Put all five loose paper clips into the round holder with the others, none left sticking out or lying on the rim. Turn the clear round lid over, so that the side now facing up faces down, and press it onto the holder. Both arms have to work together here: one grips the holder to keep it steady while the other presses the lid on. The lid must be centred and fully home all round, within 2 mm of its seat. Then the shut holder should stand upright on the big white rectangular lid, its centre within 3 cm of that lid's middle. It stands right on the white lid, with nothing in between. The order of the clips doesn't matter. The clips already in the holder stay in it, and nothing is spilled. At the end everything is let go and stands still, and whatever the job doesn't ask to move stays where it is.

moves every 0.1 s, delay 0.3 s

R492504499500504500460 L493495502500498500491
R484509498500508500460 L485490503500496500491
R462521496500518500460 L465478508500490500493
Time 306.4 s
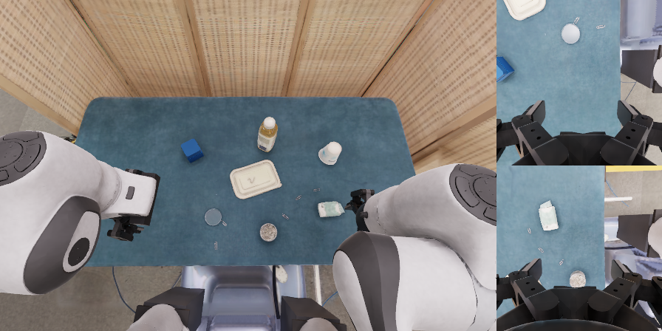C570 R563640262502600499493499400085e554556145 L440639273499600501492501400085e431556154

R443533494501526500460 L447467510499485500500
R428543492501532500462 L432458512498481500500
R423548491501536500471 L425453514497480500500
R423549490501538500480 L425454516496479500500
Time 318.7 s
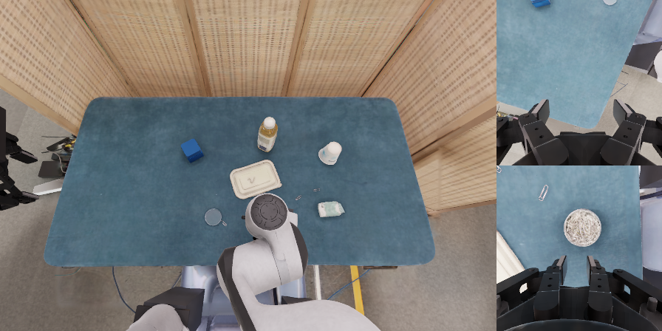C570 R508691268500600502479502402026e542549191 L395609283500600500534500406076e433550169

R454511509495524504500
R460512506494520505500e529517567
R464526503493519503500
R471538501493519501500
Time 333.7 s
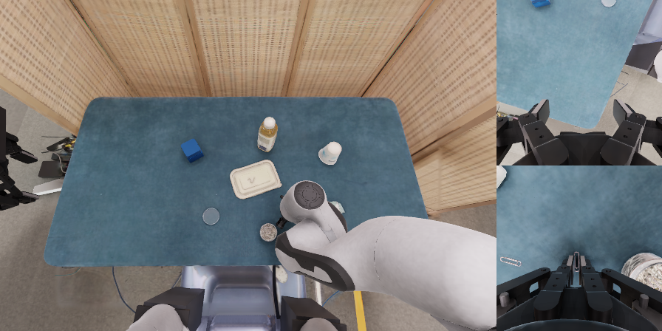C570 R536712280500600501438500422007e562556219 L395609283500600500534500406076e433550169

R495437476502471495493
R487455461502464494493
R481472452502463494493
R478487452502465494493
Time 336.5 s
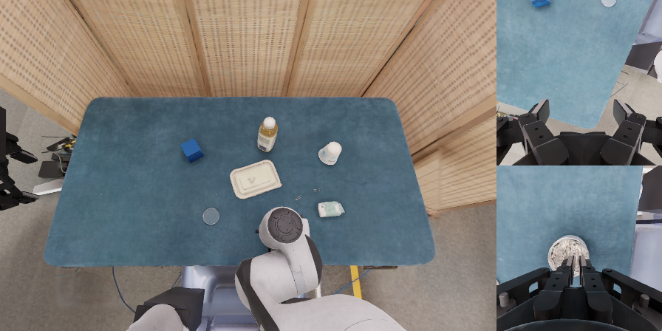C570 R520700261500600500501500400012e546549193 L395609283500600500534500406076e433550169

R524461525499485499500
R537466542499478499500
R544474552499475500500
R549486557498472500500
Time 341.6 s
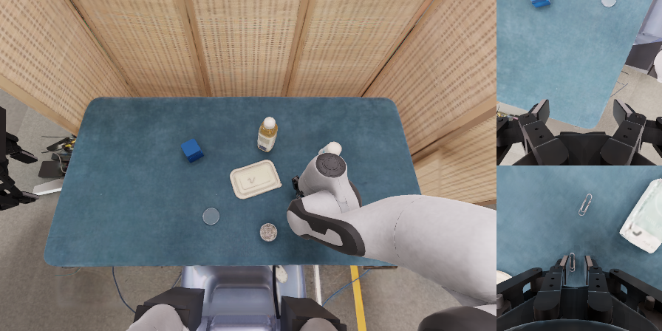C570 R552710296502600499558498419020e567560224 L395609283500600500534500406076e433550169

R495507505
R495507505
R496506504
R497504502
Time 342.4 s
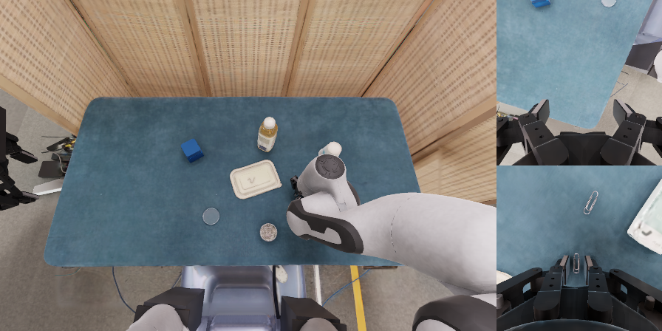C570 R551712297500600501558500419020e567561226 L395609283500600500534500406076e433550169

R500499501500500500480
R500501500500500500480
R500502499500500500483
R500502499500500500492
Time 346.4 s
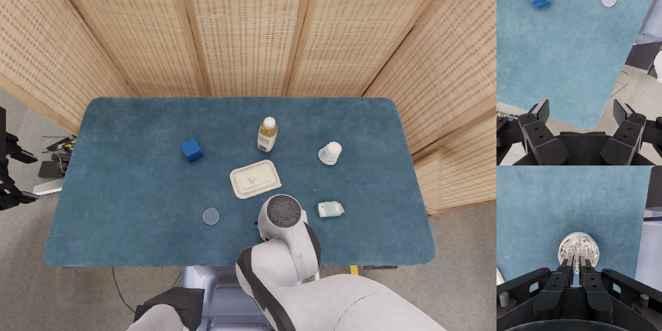C570 R519699265499600497501497400007e548549199 L395609283500600500534500406076e433550169

R505500499
R504499499
R502498500
R502497501
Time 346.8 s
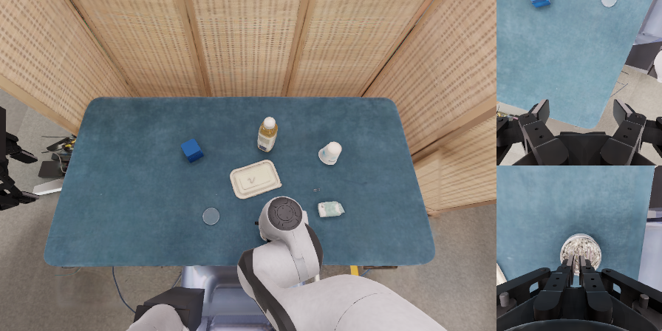C570 R520700266499600499500499400007e548549199 L395609283500600500534500406076e433550169

R501497501
R501498500
hold
hold
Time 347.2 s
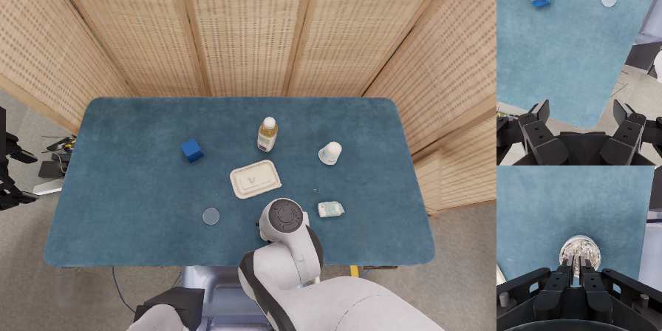C570 R520700266500600500500500400007e548549198 L395609283500600500534500406076e433550169

hold
hold
hold
R499499500499500500530 L507507500
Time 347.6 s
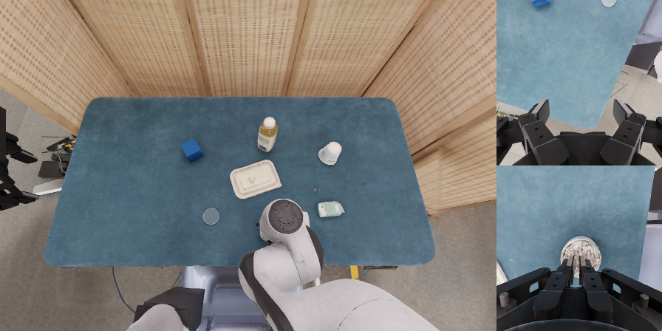C570 R520699266500600501501501400007e548549197 L395609283500600500534500406076e433550169

R499499500499500500530 L513514500500501500500
R500490500499500500529 L529532499500504500500
R501482501499500500520 L544548497500506499500
R513472511499510500512 L558562495500507499500
R524464521500520500500 L564568491501507499500
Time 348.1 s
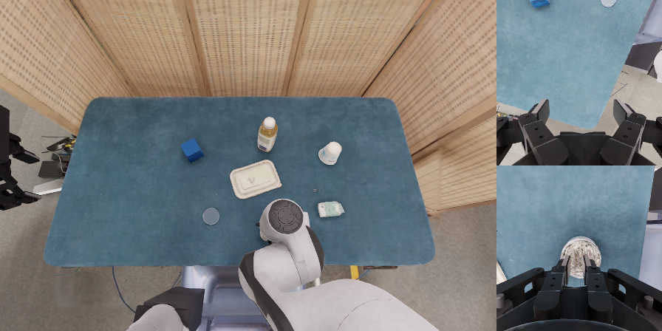C570 R521699266500600501500501400021e548549197 L396611283499600500534500406076e433550169

R537469533500531500500 L566569489502508500500
R546478539500539500500 L565568487502508500500
R551489542499543501500 L564567486503508500500
R553497543498544502500 L563566487503508499500
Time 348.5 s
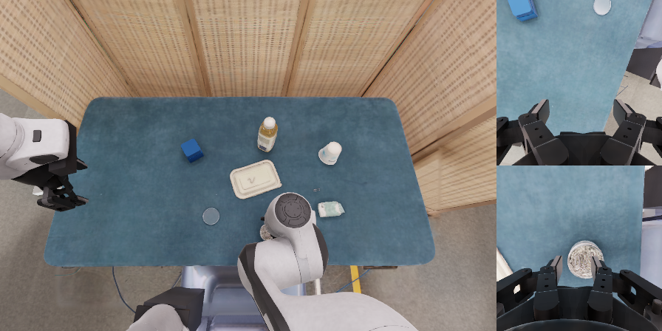C570 R525693269501600501487501401037e546548191 L411628285500600498527498404076e433550169

R552502545497545502500 L563566488502508499500
R550505546497545503500 L562567489502508499500
R548507547497545504500 L562569491501508500500
R548509548497545504500 L561570492500508500500
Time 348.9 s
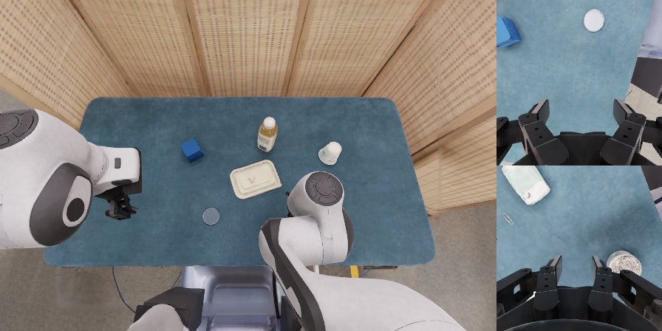C570 R541687281503600503446504416037e549548192 L431648283500600499518499402076e433550169

R545517545497544504500 L561572493500508500500
R542525543497542504500 L560573494500508499500
R532538534497532503500 L552574494499507499500
R524548526497523503500 L544576495499506499500
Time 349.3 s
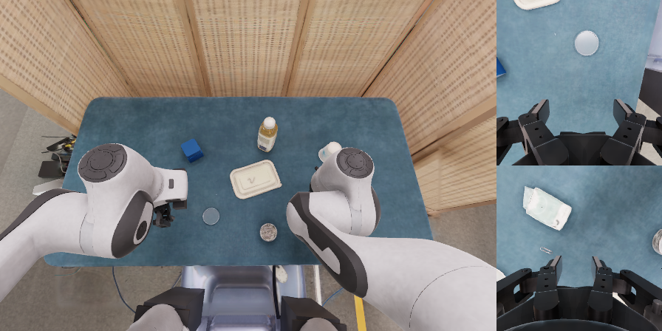C570 R557687293503600503414504450037e557550202 L449667281499600500509500400076e434548177

R513551518498513503500 L530572496499503499500
R505550514499507503500 L520569497
R500541511499503502500 L510558498
R498531510 L506549500
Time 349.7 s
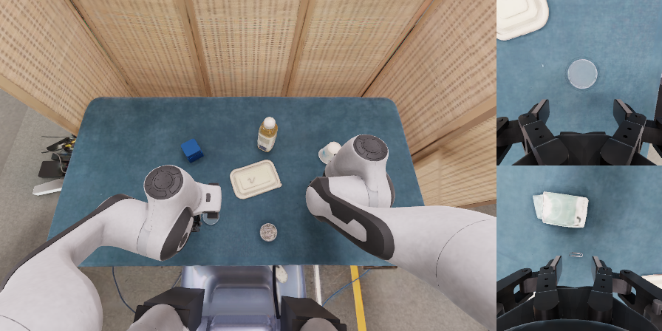C570 R568694301502600500402502480037e567554213 L464687280500600501502501400076e438548196

R499521509 L504535502
R500514509 L501524503
R502510507 L500514504
R502509506 L499507503
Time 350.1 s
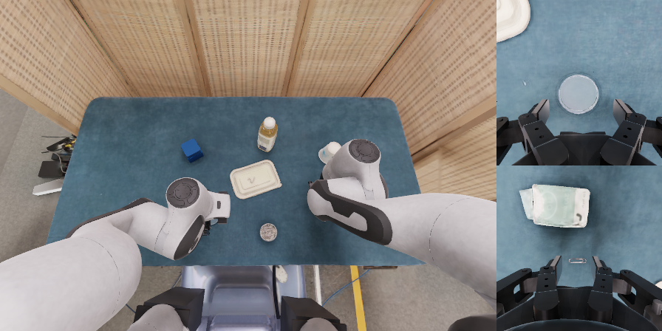C570 R568704302501600499401500484037e572559222 L468704279501600500501500400076e441551214

R503509505 L499503502
R502509505 L499501502
R502509504
R500507503
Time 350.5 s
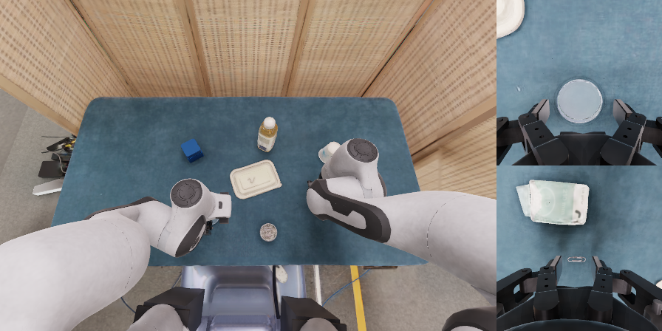C570 R568705303501600499401500484037e573560223 L469708279501600499502499400076e442553221

R500504502
hold
L501501498
R500498500 L501501498
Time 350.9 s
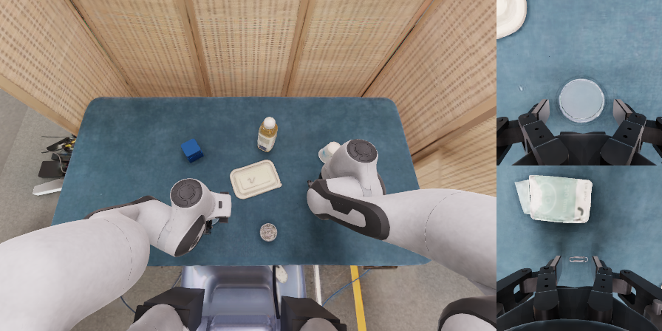C570 R569707304500600499401500484037e573561225 L468708280501600500501500400076e442553221

R500498499 L501500498
hold
R500498499
R501498499
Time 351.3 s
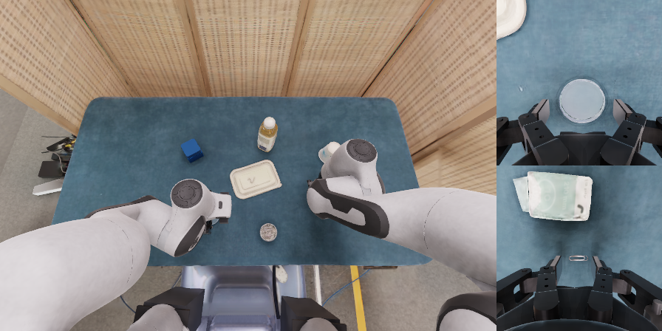C570 R569707305500600499401500484037e574562225 L468709280500600500501500400076e442553221

R501498499
R501498499
R501498499
R501498499
R501498499
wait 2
R500500498
R500500498
R500501498
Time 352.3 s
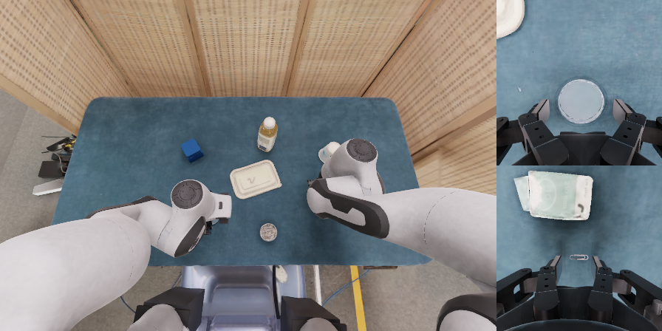C570 R569707305500600499401500484037e574561225 L468709279500600500501500400076e442553221

R500501498
R499505497500499500500 L499503500
R497510497500498500500 L500506500
R498513498 L500508500
R497515500 L500510500
R497515503 L501511500
R497514504 L501511500
R497513505 L501510500
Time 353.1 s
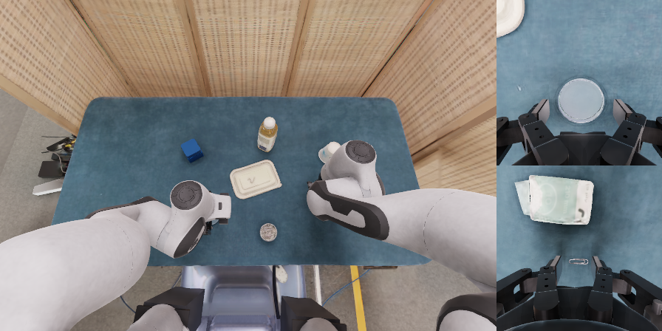C570 R569708303501600499402501483037e574562225 L468709279500600501501501400076e442553222

R497511505 L502509501
R497510506 L502508501
R497509506 L502507502
R497508506 L502507502
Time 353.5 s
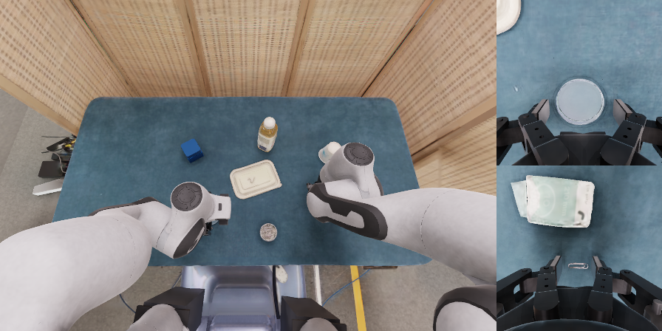C570 R569710303501600498402501482037e574562226 L468710279500600501501501400076e442554223

R497508506 L502506502
R497507507 L502506502
R497507507 L502506502
R498507506 L501505502
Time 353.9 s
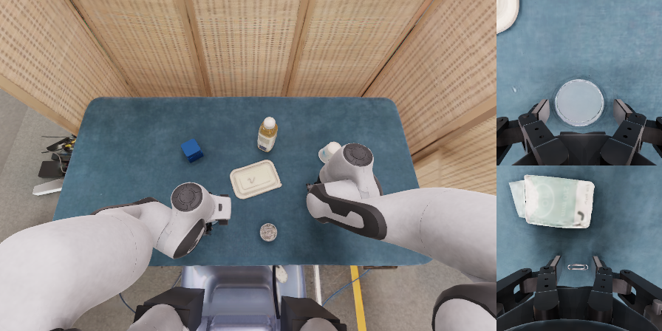C570 R569711303501600498402501482037e574563227 L468711279500600501501501400076e442554224

R499505505 L501504503
R500503504 L501502503
R500501503 L501501503
R500501502
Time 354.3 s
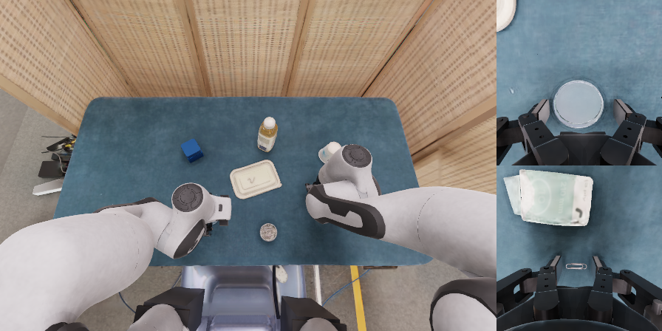C570 R568712303501600499402500482037e574564228 L468712279500600500501500400076e443555225

hold
hold
hold
hold
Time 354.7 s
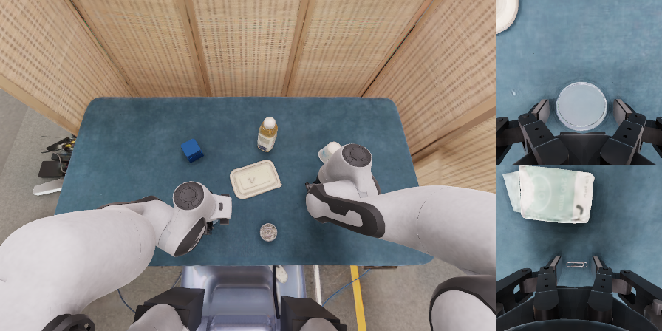C570 R568712304500600500402500482037e575564228 L468713280501600500501500400076e443555226

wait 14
R500501500500500500463
R500500500500500500463
R500496500500500500466
R502496498500500501474
R502496498500500501474
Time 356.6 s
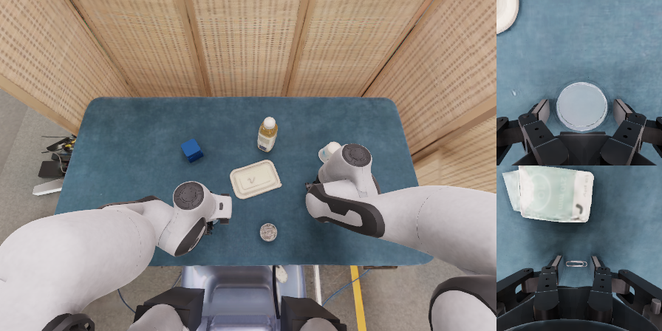C570 R568712304501600500402500482030e575564228 L468713280501600500501500400076e443555226

R502498498500500501474
R502500497
R502500497
R500500500
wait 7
R500492500
R500483500
R497461497500501500490
R495440492499502500490
R481432474498503498490
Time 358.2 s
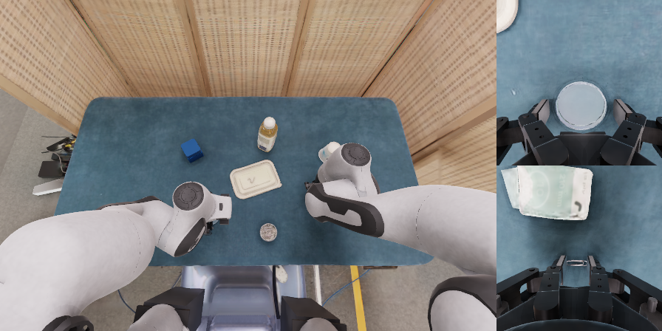C570 R567712305500600500402500482026e574563228 L468713279500600500501500400076e443555226

R469433457498504497490
R455452438498504497490
R449470425497505497490
R448484419497505496490
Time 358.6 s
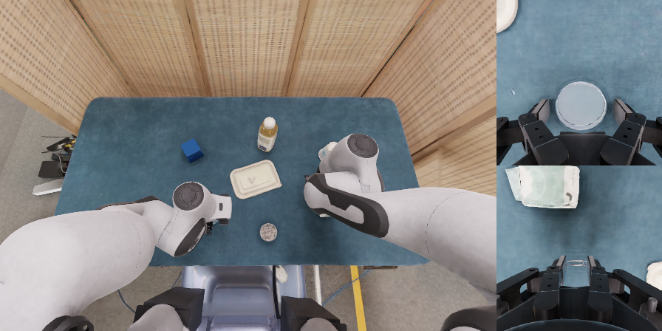C570 R563700307497600502401498486026e571559221 L468713279500600500501500400076e443555226

R448491420498507495490
R451492426499507495490
R454492432501507495490
R461494440502507496490
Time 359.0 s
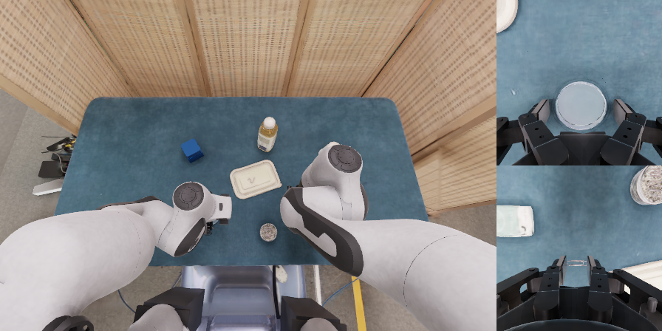C570 R545692292496600500401496491026e559551207 L468713279500600500501500400076e443555226

R467497445502507496490
R476504454502505496490
R482511462502503496490
R492517473502502497490
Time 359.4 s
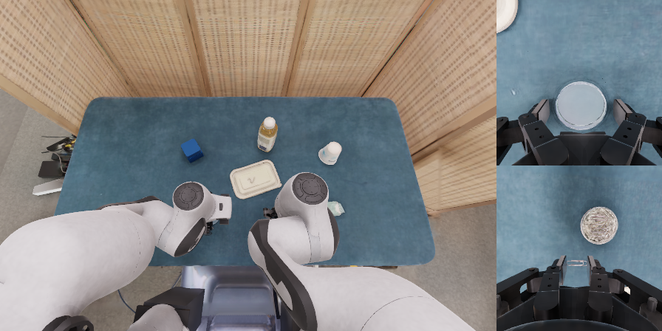C570 R527692274497600498400497496026e549549195 L468713279500600500501500400076e443555226

R499521481502502498490
R504519487501502498490
R506516491
R506511493
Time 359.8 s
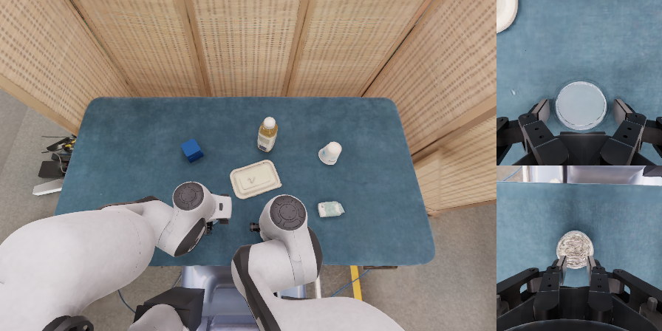C570 R519695265499600499400499498026e546549191 L468713279500600500501500400076e443555226

R507506494
R507503495
R507501495
R507501495
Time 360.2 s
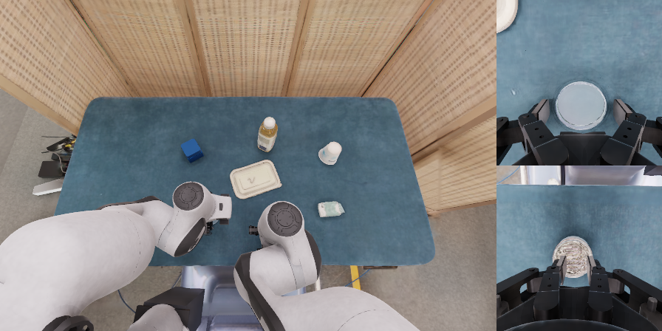C570 R518699264498600500400498499026e547549196 L468713279500600500501500400076e443555226

R507501495
R507500495
R506500496
R505499498
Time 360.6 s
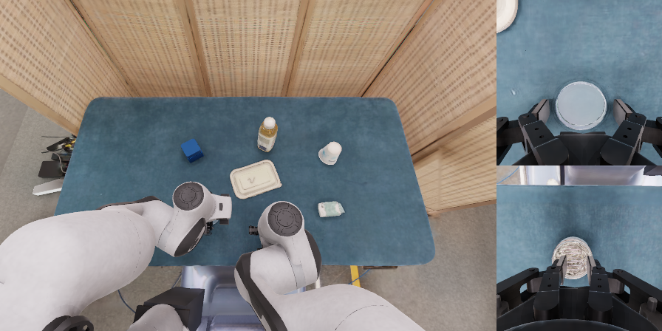C570 R518700264498600499400498500026e547549196 L468713279500600500501500400076e443555226

R504498499
R503498500
R501498501
hold
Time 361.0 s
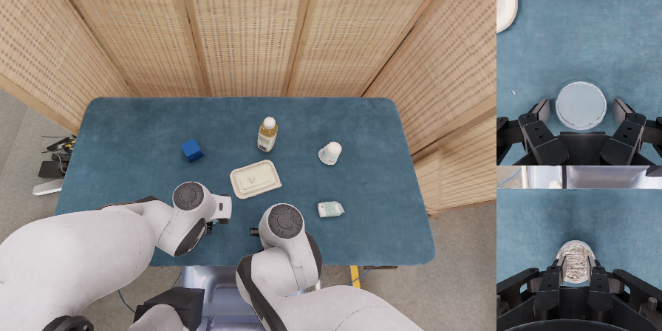C570 R519700262499600499400499500026e547549196 L468713279500600500501500400076e443555226

hold
hold
hold
hold
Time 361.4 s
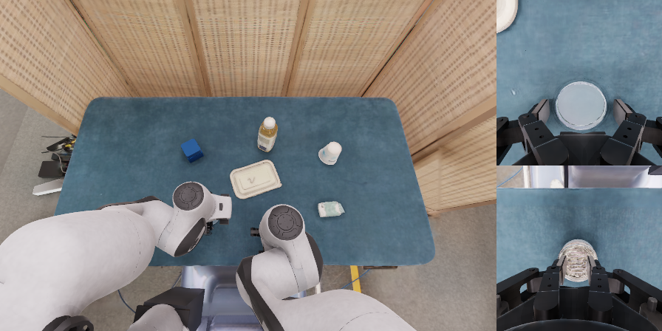C570 R520700263500600500400500500026e546549195 L468713279500600500501500400076e443555226

R500500499500500500540 L500500500500500500460
R500500499500500500540 L500500500500500500460
R500500499500500500540 L500500500500500500460
R499500500500500500540 L500500500500500500460
R499500500500500500531 L500500500500500500460
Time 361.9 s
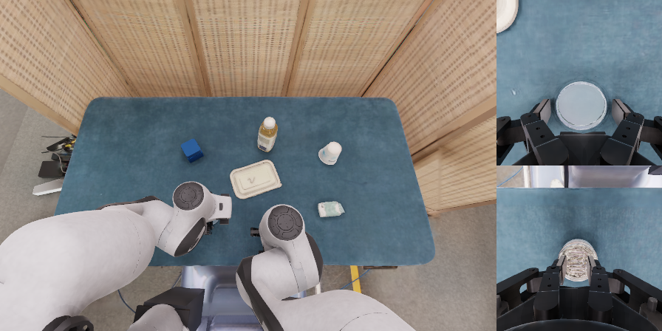C570 R520700263500600500400500500030e546549195 L468712279500600500501500400069e443555226

R499500500500500500523 L500501499500500500460
R499500500500500500514 L500501499500500500460
R499500500500500500506
hold
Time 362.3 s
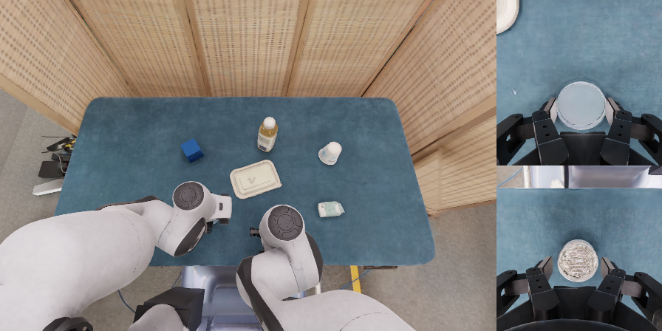C570 R520700262500600500400500500064e546549195 L468712280500600500501500400056e443555225

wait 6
R500499500 L500492499
L500484500
R500490500 L501468500500500492490
R500482500 L502454500500500484490
R500467501500499509500 L503447500501501473490e492479438
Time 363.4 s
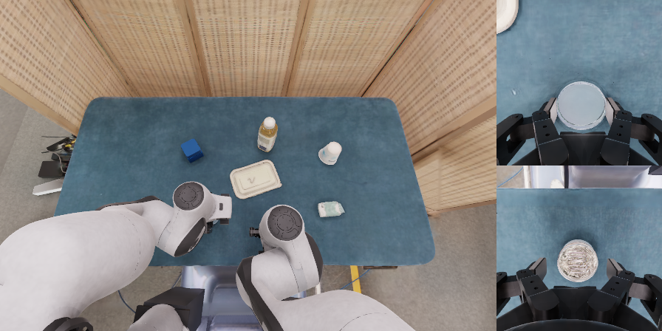C570 R520700262501600500400501500074e546549194 L468712279500600500501500400056e443555225

R501454501499499517500 L501443499502502464490e490481436
R501447506500498529500 L506442500503502457490e488484442
R500444509500497537500 L513440502504502450490e486488452
R500449516501497543500 L522439507506502446490e484492467
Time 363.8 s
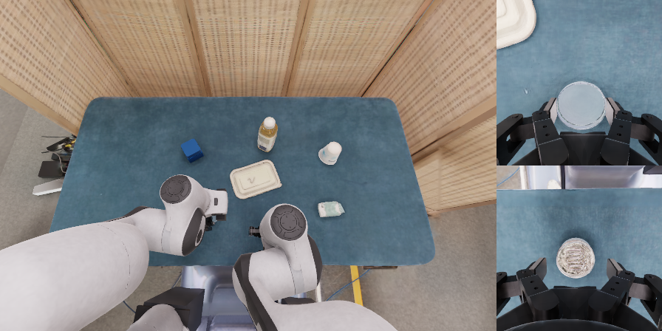C570 R520696263496600500400496502074e546548189 L470704280512599498503498400056e441552217

R499455522501497546500 L526439515508501445490
R500466532502497548500 L528445522509500449490
R500476540502497548500 L529455524507499454490
R499487548502498548500 L533466524506499456490
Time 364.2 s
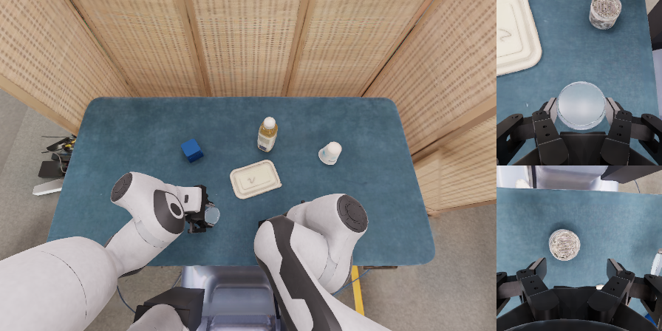C570 R521681266463593500407463503074e550548178 L473691278551586495502493400056e438549207

R499496555501499548500 L535475526505499457490
R489502554501499548500 L534485527504499459490
R479506552501499548500 L532492528504498461490
R470507542502500546500 L527498528504498466490
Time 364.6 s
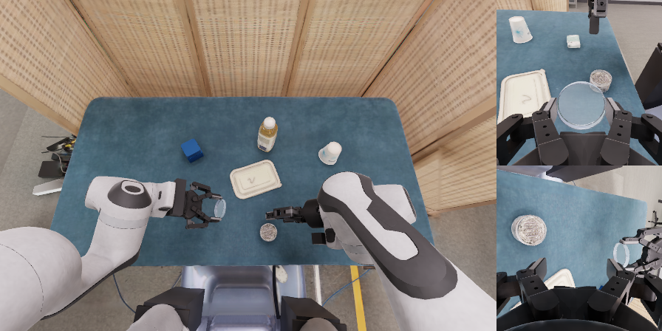C570 R521671274425566500434425501074e557548189 L482676281586552498500496400056e434549209

R466507533503500544500 L522500527504497471490
R466505524503501534500 L516502525504497478490
R467503519503502525500 L511501522504497483490
R475500516504502516500 L507499519504496489490
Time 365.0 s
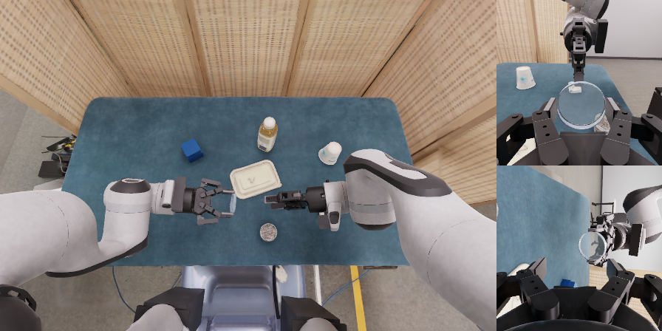C570 R515671284404527498473404503074e564555216 L492671284598518497498496400056e431555226

R481495513504503510500e507513516 L504498516504496493490
R491494512504503507500 L503497514504496495490
R499494512504504505500 L502496513504496496490
R504496512504504504500 L502496512504496496490
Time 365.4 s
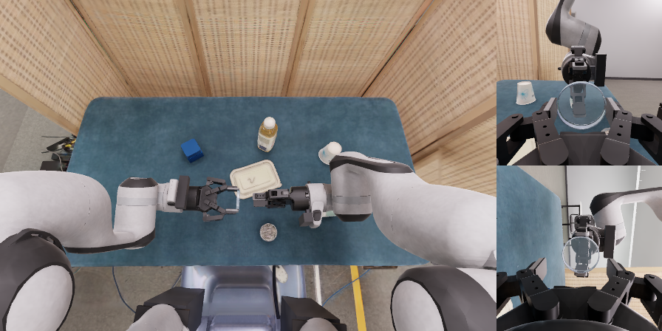C570 R504673286400506496494400504074e566564231 L495672286600504497497496400056e429561237

R505498512504504504500 L501498510503497497490
R504498511504504504500 L501500506502498498490
R503498510504504504500 L501501503
R503499508503503503500
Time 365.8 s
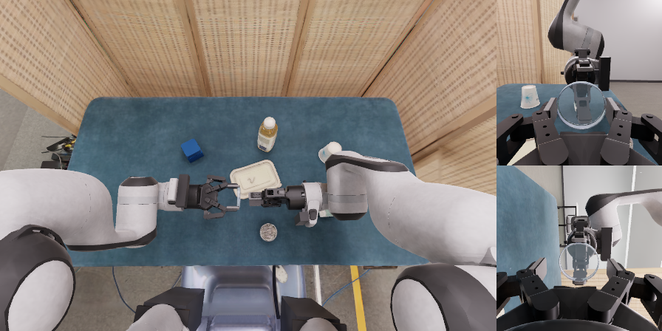C570 R502672286400503496496400504074e567565232 L495671289600501500500498400056e429562238

R502499505502502503500
R501499503
hold
hold
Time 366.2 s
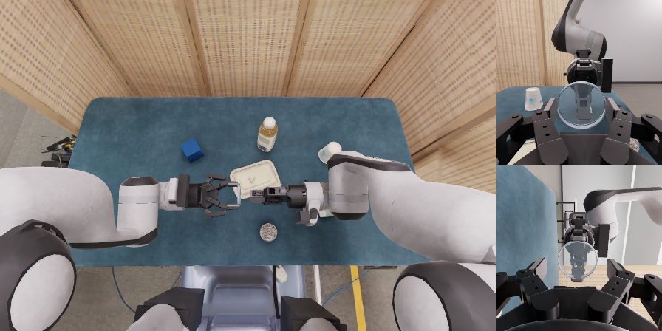C570 R503672288400502499498400501074e568565232 L495672290600500501501500400056e428563239

hold
hold
hold
hold
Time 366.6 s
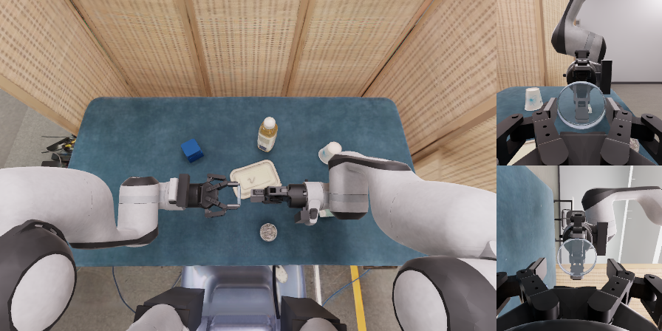C570 R503672289400500500500400500074e568566233 L495672290600499501501500400056e428563239

R493500498
R485500497
R480501497
R478503496
R482505496
R486507496499500497500
R490508497499500496500
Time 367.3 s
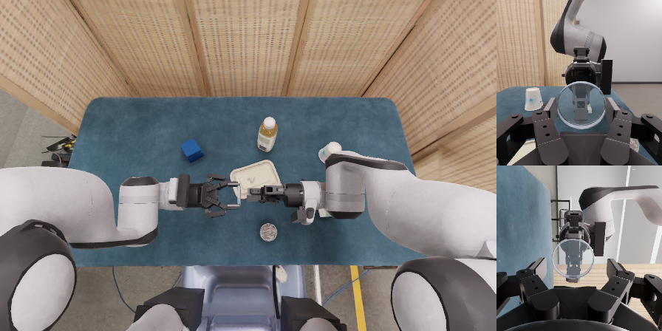C570 R499670289400498499502400500074e567566233 L495672290600499501501500400056e428563239

R493509497499501496500
R495509497499501496500
R495509497499501496500
R495508497500500496500
